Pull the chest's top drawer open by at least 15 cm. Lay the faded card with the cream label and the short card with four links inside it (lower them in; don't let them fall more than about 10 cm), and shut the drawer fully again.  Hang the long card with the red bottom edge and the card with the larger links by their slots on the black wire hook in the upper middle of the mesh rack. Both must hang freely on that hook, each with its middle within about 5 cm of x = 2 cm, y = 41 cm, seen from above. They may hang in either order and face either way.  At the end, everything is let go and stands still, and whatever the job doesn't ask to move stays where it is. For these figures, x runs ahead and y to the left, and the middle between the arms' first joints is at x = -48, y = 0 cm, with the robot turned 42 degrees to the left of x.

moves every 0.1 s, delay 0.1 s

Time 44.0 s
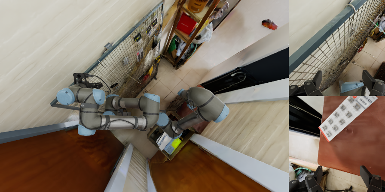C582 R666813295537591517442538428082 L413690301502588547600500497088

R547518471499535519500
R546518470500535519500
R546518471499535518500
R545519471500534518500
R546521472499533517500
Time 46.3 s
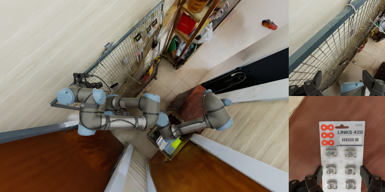C582 R705840272501600502400501498081 L413690301502588547600500497088

R499500501500500500465
R499500501500500500480
R499500501500500500481
R499499500500500500481
R499487500500500500481
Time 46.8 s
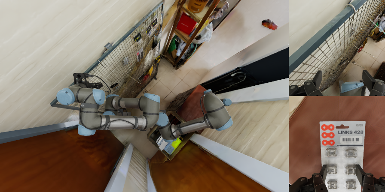C582 R705840272501600502400501498064 L413690301502588547600500497088

R499474500
R491462506499492499490
R482460512497484497490
R469466520495472494490
R463472523494467492490
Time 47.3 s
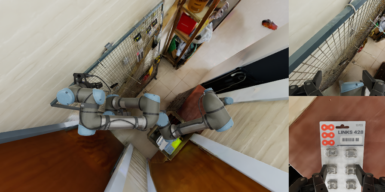C582 R699826275504600499402503481064 L413690301502588547600500497088

R457478526494462492490
R457477526494462492490
R457477526494462492490
R457477526494462492490
R456477526494462492490
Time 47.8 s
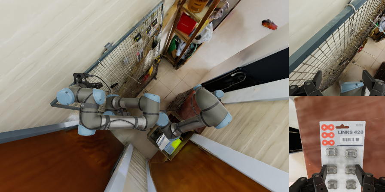C582 R681818286516599496426509433064 L413690301502588547600500497088

R456478527494462492490
R457478527494463492490
R457478527494463492490
R456478527496463491490
R454479528498462490490
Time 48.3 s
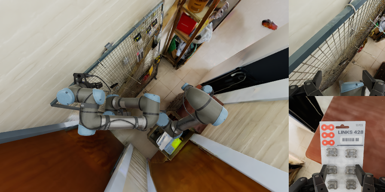C582 R659807299531595501483507402064 L413690301502588547600500497088

R454481529501462490490
R454481529502462490490
R454482529505463490490
R453483529507463490490
R452485529509463491490
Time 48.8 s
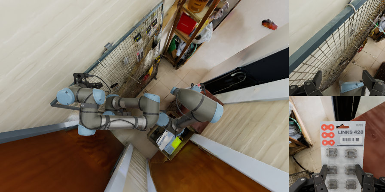C582 R641800310538589524537509407064 L413690301502588547600500497088

R452486529511463491490
R452487529512464491490
R452488528513464491490
R452488528513465492490
R452488528513464492490
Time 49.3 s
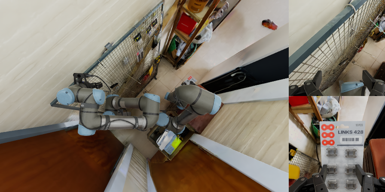C582 R617793325524575561586513450064 L413690301502588547600500497088

R450487528514464493490
R447486528514464492490
R442484528514464494490
R438482529514465494490
R435480528513466496490
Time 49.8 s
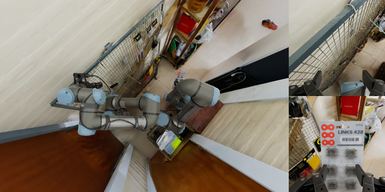C582 R595787336494560580600509500064 L413690301502588547600500497088

R434479527512469497490
R433477524511471499490
R431476523510474501490
R430475521509476503490
R429474521507478503490
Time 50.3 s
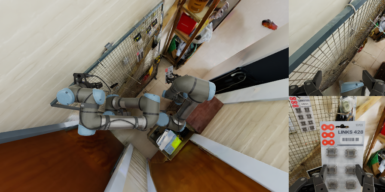C582 R562777349455545577587502549064 L413690301502588547600500497088

R429473520507479504490
R429473520507480504490
R430475522504482504490
R431477525502484502490
R432480531497490501490
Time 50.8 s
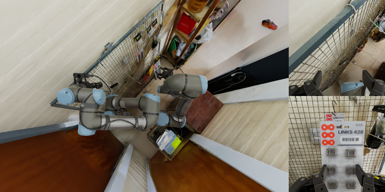C582 R533767358433537565570502571064 L413690301502588547600500497088

R435484536494495499490
R441489539490500498490
R447491539489502497490
R461494530490502498490
R472495521493502498490
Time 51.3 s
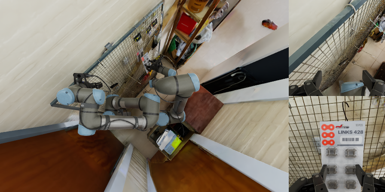C582 R507762374431545556566510574064 L413690301502588547600500497088

R487497510497501499490
R494498504
R500498501
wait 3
R496500505
R492502510
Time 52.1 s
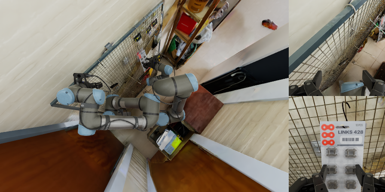C582 R501761378432549555567512573064 L413690301502588547600500497088

R490505511
R491507509
R493506506
R494505505
R497506505
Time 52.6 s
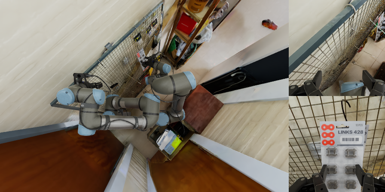C582 R498763382432548555567512573064 L413690301502588547600500497088

R499507505
R500508508503500502490
R499508509507500504490
R497509511511500505490
R497508510511501505490
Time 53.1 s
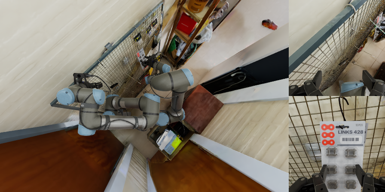C582 R497766385430542558567509574064 L413690301502588547600500497088

R497507511512502505490
R497507511511502506490
R496506511511502505490
R497506509510501504490
R498504505506501502490
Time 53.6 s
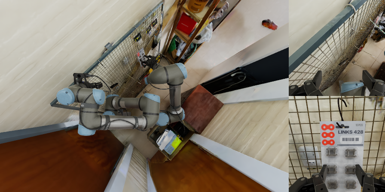C582 R496768390429525566569501573064 L413690301502588547600500497088

R499503502
hold
hold
hold
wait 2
R500500500500500500514
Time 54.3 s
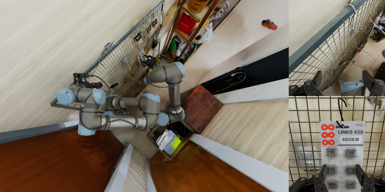C582 R496768391429523567569500573064 L413690301502588547600500497088

R501500499500500500512
R501500499500500500524
R502500498500500500517
R508497493500500500511
R514495488
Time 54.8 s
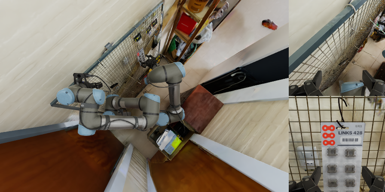C582 R496769390429523567569500573088 L413690301502588547600500497088

R523491479
R529490474
R527490475
R521492481
R510495490
